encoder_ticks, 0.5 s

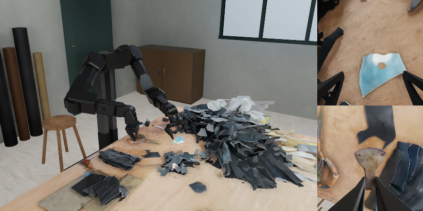R joints -43 55 60 -91 -65 -3 72, 432 -330 90, 13 7 -99, 46 -89 0, 17. L joints 42 9 -39 50 10 10 -65, 577 -53 39, 45 -7 -89, -44 -88 -16, 99. Camera 1361 -1484 835, -52 78 -34, 83 55 0
1557,2674,2727,1009,1305,2011,2872,17,2524,2154,1602,2619,2166,2157,1307,99

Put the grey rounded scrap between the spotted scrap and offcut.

1557,2674,2727,1009,1305,2011,2872,11,2559,2062,1644,2815,2194,2273,1233,100
